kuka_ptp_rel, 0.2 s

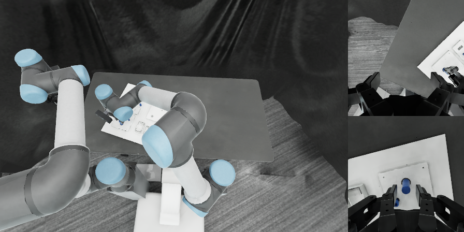R joints -133 -62 97 -125 -90 -101, 321 295 70, 0 0 -100, 53 85 0, 34. L joints -161 -104 112 -98 -90 -6, 321 501 274, 0 0 -100, 42 -91 0, 85. Camera -164 -27 1056, 46 0 -89, 2 -100 1

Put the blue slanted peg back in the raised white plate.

R: PTP_REL {A1 0.00, A2 0.09, A3 0.17, A4 -0.25, A5 0.00, A6 0.00}
R: GRIP(33.4)
L: GRIP(84.6)
